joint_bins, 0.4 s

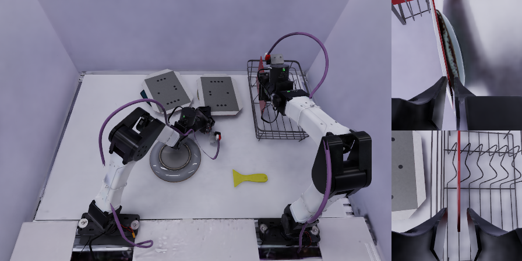R joints 10 97 73 -11 12 0, 478 -253 172, 82 -6 -57, 1 -99 13, 26. L joints -36 131 66 47 12 95, 476 -34 42, 63 -71 -33, -20 26 -95, 9. Camera -129 14 855, 52 1 -85, 3 -100 1

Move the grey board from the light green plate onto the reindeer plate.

132 104 126 105 131 131 74 127 104 130 103 127 128 0
